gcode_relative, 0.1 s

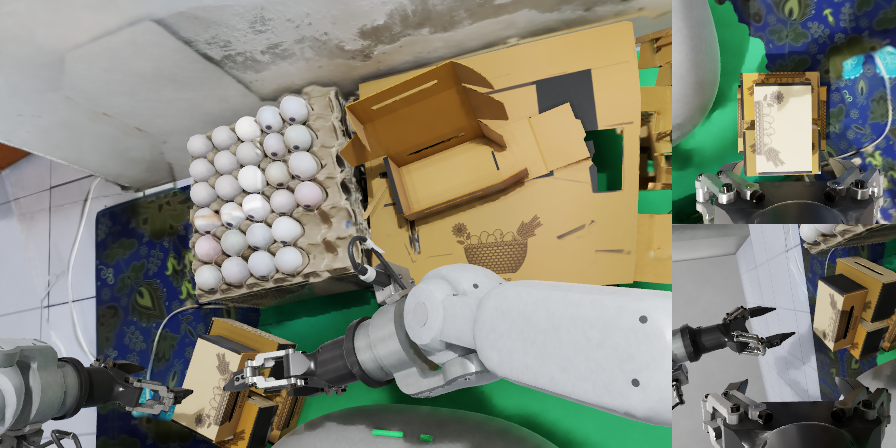R 234 154 365, -35 88 -33, -7 -37 -93, 97. L 220 356 292, 1 0 -100, 23 97 0, 96. Camera 317 -200 974, 18 40 -90, 9 -92 -39

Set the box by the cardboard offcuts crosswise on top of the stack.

M2
